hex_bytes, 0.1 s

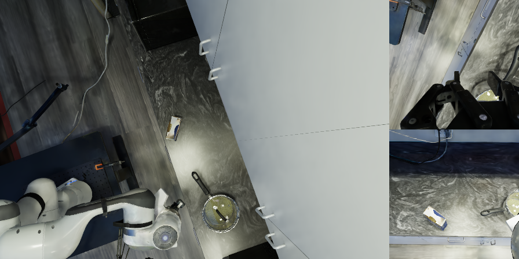R -97 1140 -262, -5 100 1, 72 3 69, 50. Camera 1404, 0 100 6, 100 0 0

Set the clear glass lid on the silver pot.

8247EC8098008008006F1
